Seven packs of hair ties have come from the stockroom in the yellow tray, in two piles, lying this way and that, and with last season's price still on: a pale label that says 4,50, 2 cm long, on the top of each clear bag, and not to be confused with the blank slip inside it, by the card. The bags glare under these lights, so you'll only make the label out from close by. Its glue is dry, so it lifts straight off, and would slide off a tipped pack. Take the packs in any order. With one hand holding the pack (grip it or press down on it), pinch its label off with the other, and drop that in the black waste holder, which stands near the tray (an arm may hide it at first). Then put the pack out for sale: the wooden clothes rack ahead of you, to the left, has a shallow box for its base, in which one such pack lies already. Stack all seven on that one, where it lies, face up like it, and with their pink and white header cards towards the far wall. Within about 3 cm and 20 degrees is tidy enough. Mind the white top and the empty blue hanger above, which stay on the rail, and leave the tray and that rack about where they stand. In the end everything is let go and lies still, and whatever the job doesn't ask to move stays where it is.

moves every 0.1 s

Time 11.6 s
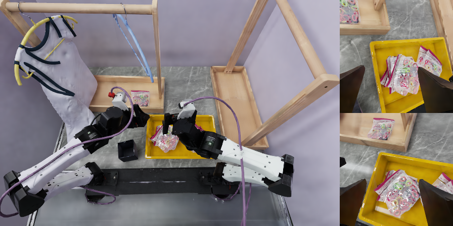C561 R505674335468539587594520526087 L468679343545546576585452478087

R499504499500496499460 L500500500500500500463
R499509498500492497460 L500500500500500500463
R498515497501485495460 L500500500500500500473
R497515496502479494486
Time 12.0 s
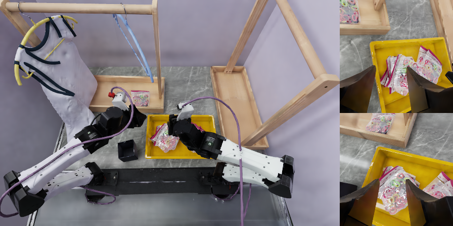C561 R505679335464542583593516532040 L468679343545546576585452478051

R495513495504473494491
R491511494506470494500 L499500500
R489510494508467495500 L488497494497501498500
R487510493509466495500 L478495488494502495500
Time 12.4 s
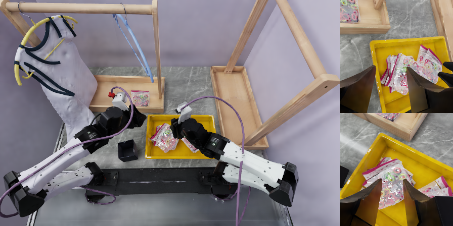C561 R506687334449545573584508554035 L466680343546547576585451479051

R487509493510465497500 L496501481489505490500
R486507492511465498500 L520509474484508485500
R486507492512464500500 L552523474479511482500
R486506491513464501500 L567532478475511481500
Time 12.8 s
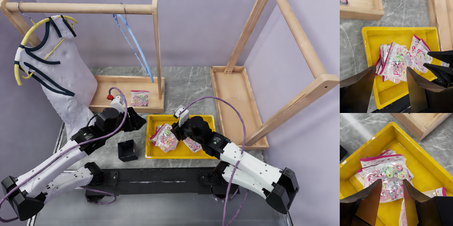C561 R506694333433546558566501575035 L470684337555552565578441482051

R486507491514464503500 L573530486476508478500
R486508491514463504500 L574522492478505475500
R486511491514464505500 L563518496484503475500
R487513492514464506500 L554516499488501477500
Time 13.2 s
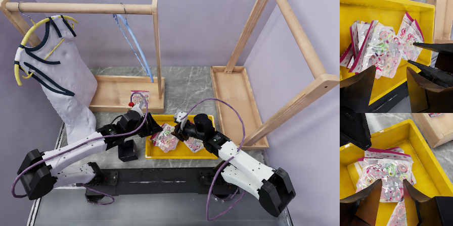C561 R506701332418543539541496591035 L489699332565559548569428495051

R487511491511471505500 L536511501492500482500
R488508493508478505500 L525505503496500487500
R489501494505485504500 L516497505499500491500
R492500496503490503500 L511494504500500493500
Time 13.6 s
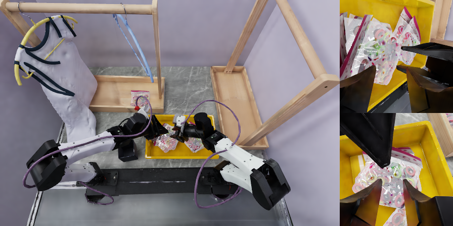C561 R504706331412540525524493597035 L495705332569557544564423501051

R495499497502494502500 L508494503500500495500
R497498499501496502500 L506494502500500496500
R497497499501497502500 L506495501501501496500
R497497499501497502500 L505494501501501497500
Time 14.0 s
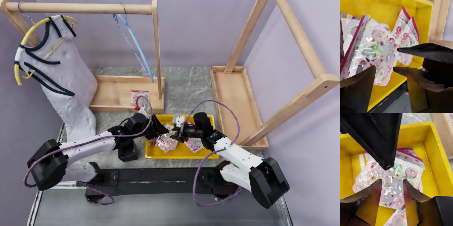C561 R503707330411540523522493597035 L495704332570557544562422501051

R497496500501498502500 L505495501501501497500
R497496500501498503500 L505495501
R497496500501498503500 L504496501
R498496500501498502500 L503496501
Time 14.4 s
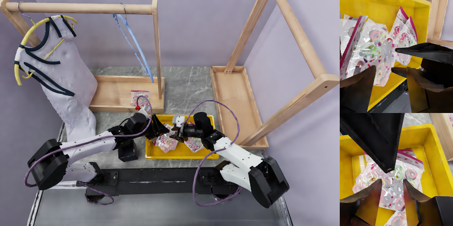C561 R503706330411539522521492598035 L496704332571555544561421501051

R499498499 L502497501
L501498501
hold
hold
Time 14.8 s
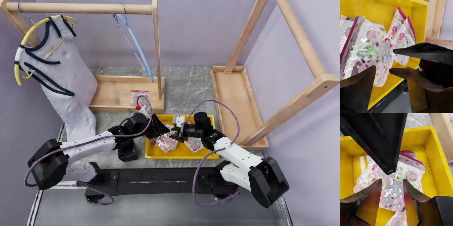C561 R502706330410538521520492598035 L497703333572554544560420500051

hold
hold
R502506500498500499500 L499509501499500501460
R503511500496499497500 L498517501499500501460
R504514500495499496500 L497522501499500502466
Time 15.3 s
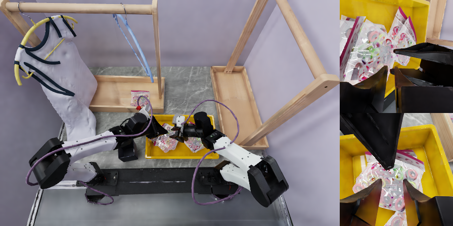C561 R503707330410539521520494598035 L497705333571555543561421501010

R503512499495499497500 L495519501499499501494
R502509498496499498500 L496514502499499502500
R501506498496499498500 L497510503
R501507498496499498500 L497510503499499502500
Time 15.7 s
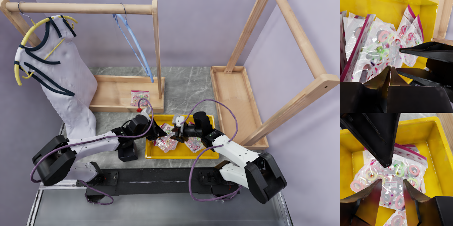C561 R503710330411542519519496598035 L497710332570557542562422502003

R500507498496500498500 L496512502498499503500
R500507499496500498500 L496513501498499503500
R500506499496500498500 L495513501498499503500
R500506499497500498500 L495513501498499503500
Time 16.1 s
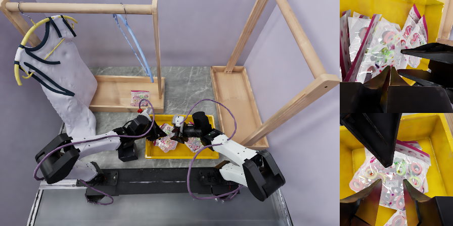C561 R504712330412543517519499598035 L497713332569559541564423503003

R500504499497500498500 L495509501498499503500
R500503499 L496507501
R500503499 L496505501
R500503499 L496504501
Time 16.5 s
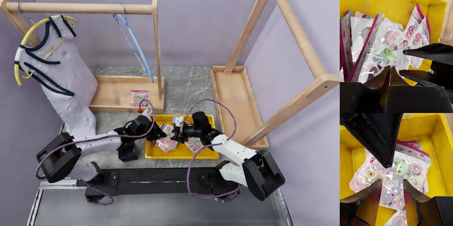C561 R503712330412543517519499598035 L496714332569560541565424504003

R501503499 L496504502
R500502499 L496503501
R501502499 L496503501
R501502499 L496503501
R501502499 L497503500
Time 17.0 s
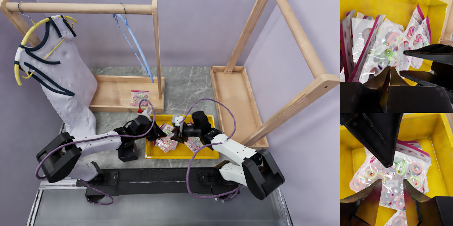C561 R503712330412544517518500598035 L496714333568560541565424504003

R501502499 L497503500
R501502499 L498503499
R501502499 L498503499
R501502499 L498502499
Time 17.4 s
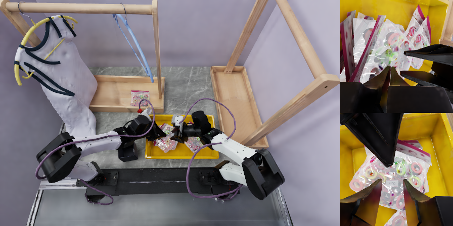C561 R503712330412545516518500598035 L496714333568561541565424504003

R501502499 L498502499
R501502500 L498502499
R501502500 L499502499
R501502500 L499502499
L499502499
L499501499
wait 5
R500500500500500500475 L500501500
R500499500500500500475
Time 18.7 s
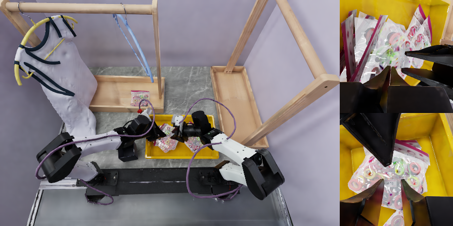C561 R504712331412545518519499598024 L496715332568561541565424505003

R500499499499499500482
R500499497499499500492
R499499497499499500492
R499499497499498500492
R499499498
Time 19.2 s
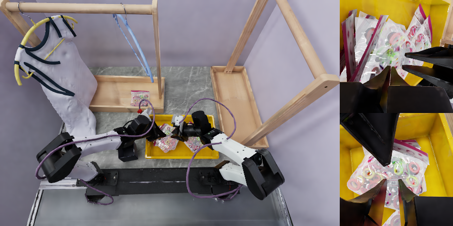C561 R504712331413545518520500598019 L496715332568561540565424505003

R499499498
R499499498
R499499498
R499499498
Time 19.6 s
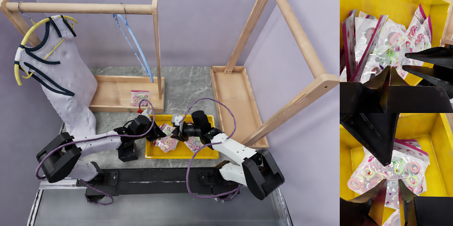C561 R504712331413546517519500598019 L496715332568561540565424505003

R499499498
R499499498
R499499499
R499499499
hold
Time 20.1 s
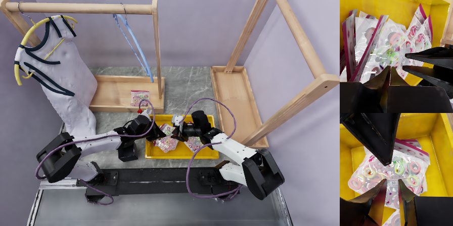C561 R504712330413546517519500598019 L496715332568561540565425505003

hold
hold
hold
hold
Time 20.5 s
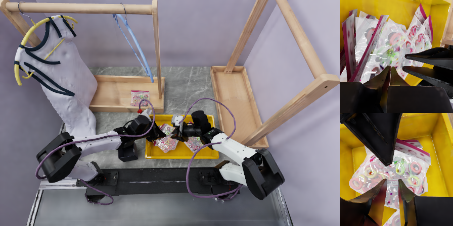C561 R504712330412546516518501598019 L496715332568561540566425505003

hold
R499492501503500502490
R499485501505501503490
R505472493506501507490
R511459485507501511490
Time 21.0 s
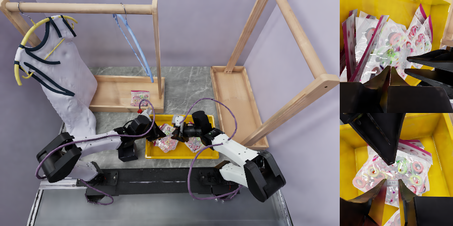C561 R504710328412544516518500598019 L496715332568561540566425505003

R520457470506501515490 L501495501501499498500
R528465458503501517490 L501490501502499497500
R527481457499500514490 L501471502506500493500
R521490462496499510490 L502453502509500489500
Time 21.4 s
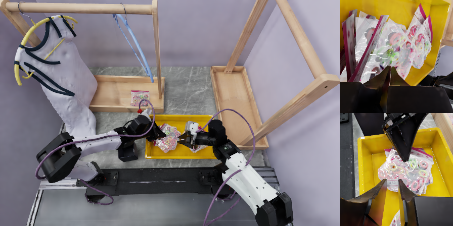C561 R512697317406527520519495598019 L495714332568561541565424504003

R510496477495499506490 L498451501507507500500
R504503487495499502490 L497453500504515511500
R502505496497501501490 L495465499502521522500
R501503500 L491481492500525529500
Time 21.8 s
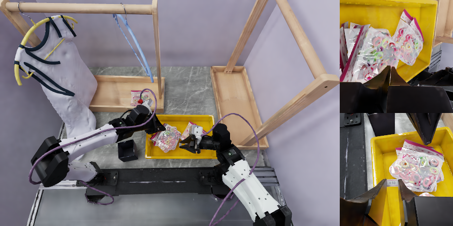C561 R514697312405526516517501599019 L495700336565565539572432493003

R501500503 L484503483499526535500
R500499504502502501490 L479514479499526538500
R500498505503502501490 L479513479504525537500
R500497505503501501490 L482507482508525535500
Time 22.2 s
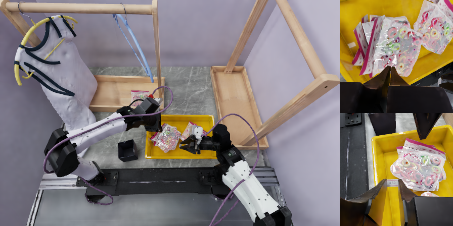C561 R514698312405526516517502598019 L491703334545585526588461473003

R500497505503501501490 L484506485513524533500
R500497504503501501490 L484506490517522531500
R500498502 L484507494519519527500
L486506497520517523500
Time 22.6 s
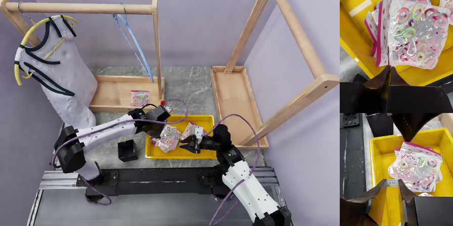C561 R514697313405524518518499598019 L487708329523593530586495449003

L490502502517512515500
L494500503514508510500
L495500503509504505500
L497501501506502503500
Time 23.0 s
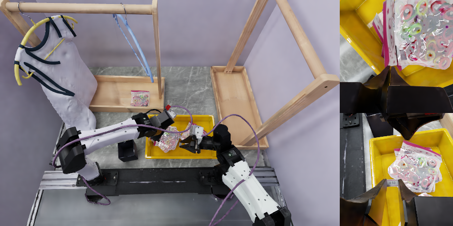C561 R514697313405524518518499598019 L485708330516591539580511441003

L498501500504500501500
hold
L500501498
L501502497
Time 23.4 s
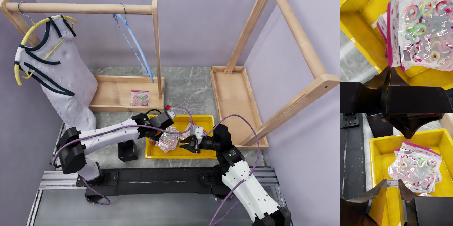C561 R514697313405524518518499598019 L484708331514590540580514441003

L502501497
L503498499
L504496501501499497500
L503495501501499497500
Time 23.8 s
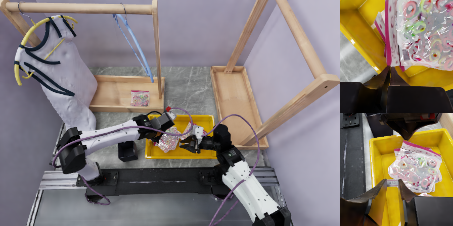C561 R514697313405524518518499598019 L484709330514590541579514440003

L502496501
L501496500
L501496500
L500496500
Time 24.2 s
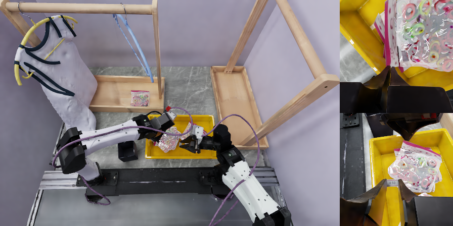C561 R514697313405524518518499598019 L485709330515590541580513441003

L500497500
L500498500
hold
hold
hold
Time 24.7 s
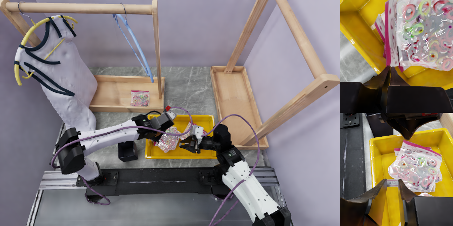C561 R514697313405524518518499598019 L485708330516590541580513441003

L500503499499500501540
L501505499499500502540
L501508499498500502536
L500510499498500503509
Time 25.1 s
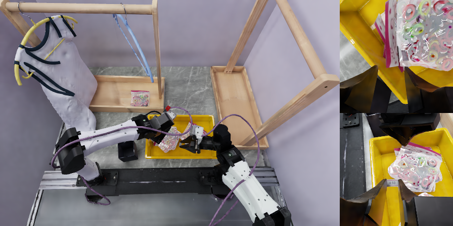C561 R514697313405524518518499598019 L485708330516590541580513441046

L500515499497500504506
L499519499497500506500
L499519499497500506500
L499520499496500506500
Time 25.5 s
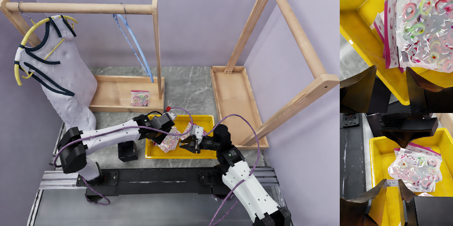C561 R514697313405524518518499598019 L485710330514590540580514441049

L499519498496500506500
L499519498496500506500
L499521498496500506500
L498520498496500506500
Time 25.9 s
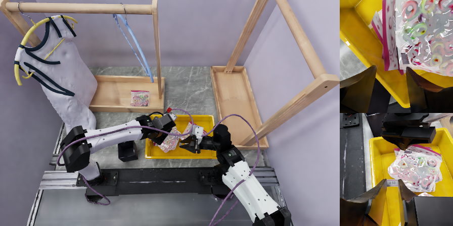C561 R514697313405524518518499598019 L485713330511591539579515441049

L499518498497500505500
L499515498497500505500
L499513499498500504500
L499512499498501504500
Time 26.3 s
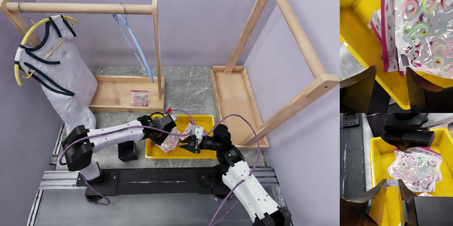C561 R514697313405524518518499598019 L485714330510592538579516441049

L499511499498501504500
L499511499498501503500
L499510499498501503500
L500506499
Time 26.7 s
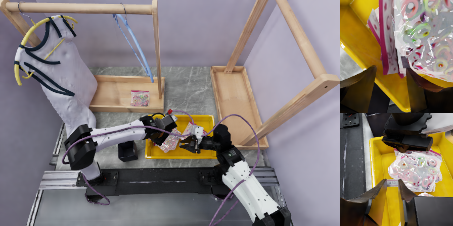C561 R514697313405524518518499598019 L484716330508592537579517441049

L500502499
hold
hold
hold
L501500499500500500471
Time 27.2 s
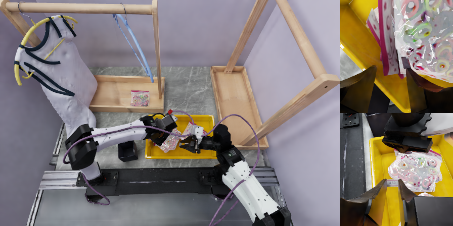C561 R514697313405524518518499598019 L484717330507593537579517441046

L501500499500500500471
L501500499500500500478
L500500500500500500488
L500500500500500500488
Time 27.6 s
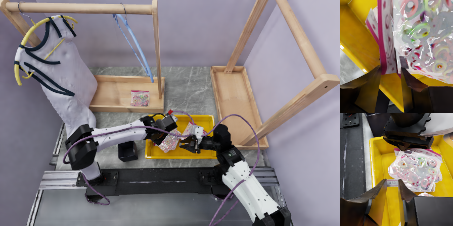C561 R514697313405524518518499598019 L484717329508593537578517440032

L500500500500500500488
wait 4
L501488501501500496490
L502476502503500493490
L491458509503504493490
L480440516503508494490
L461437530502513495490
L447441541502516497490
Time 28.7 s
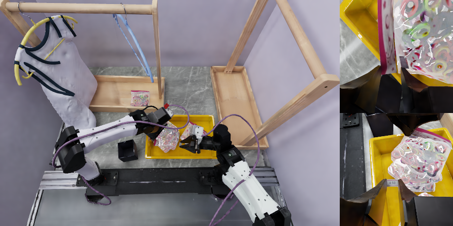C561 R514697313405524518518499598019 L478705335513592538576515437032

L438457545501520499490
L436470544500525501490
R497499500 L441478545500529501490
R494498500499500499490 L445480547501531500490
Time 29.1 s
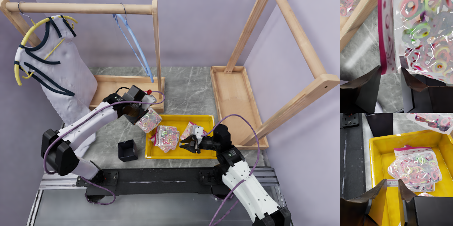C561 R514697313405525519519499598019 L456699351515593534566516427032

R477492499499497494490 L452481552503532498490
R462485497498495491490 L459483558503533498490
R441476498498492485490 L470495565502534499490
R432469504500493481490 L479503569501534500490
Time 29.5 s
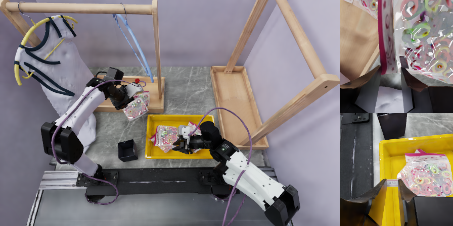C561 R502695309407537505507502600019 L440697371522593530547517414032

R426471507502494478490 L495510571501533499490
R427479506503494475490 L506512570502531498490
R430492502503493472490 L517517568502529497490
R432496498504491471490 L523522564502526497490
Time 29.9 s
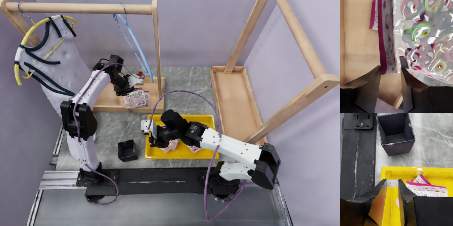C561 R475688311419559495496502600019 L441704396527593524522519404032

R434504496505490471490 L523531553501523497490
R438511493505490472490 L522537543500520498490
R451514491504491476490 L516535522499515498490
R463514490504492480490 L513529511499512497490
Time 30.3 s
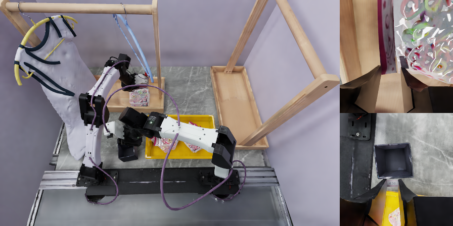C561 R452691311436576490486501599019 L445719410529594519506518402032

R483509492503495485490 L508516500499508496490
R494503493502496490490 L508509500499505495490
R502500493501498494490 L507508498498503495490
R502497493501498497490 L507506497498502496490
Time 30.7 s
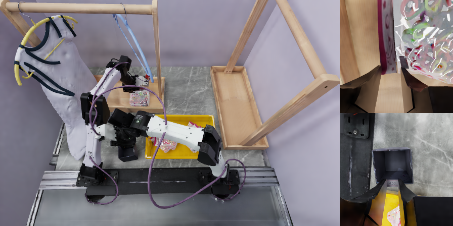C561 R449693311444582489484502599019 L446722410530594518502518402032

R500497493 L507504497498502496490
R498497494 L507502497499502496490
R496496494 L506502497498502496490
R496496494 L506502497498502496490
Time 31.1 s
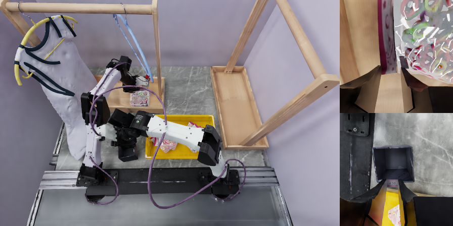C561 R449693311445583489483502599019 L446722411531594518502518402032

R496496494 L505501497498501496490
R497499496 L504501497499501497490
R499501499 L503500498
L501500498
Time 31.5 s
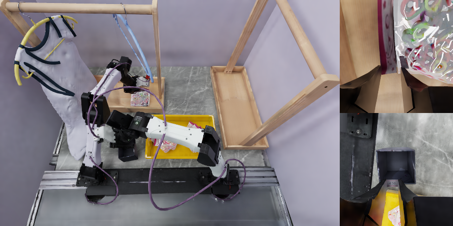C561 R448692309445583489482501598019 L448723410534593516501516401032

hold
L499498500
hold
L500498500
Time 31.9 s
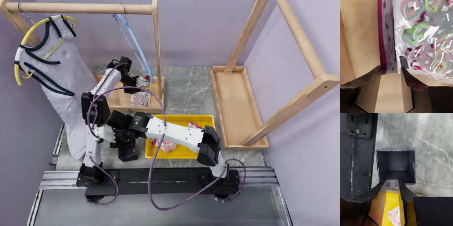C561 R448692309445583489481501598019 L448724409534593515501516401032

L500497501
L500496502
L499496502
L499496501
R500500500500500500516 L500496501501500500519
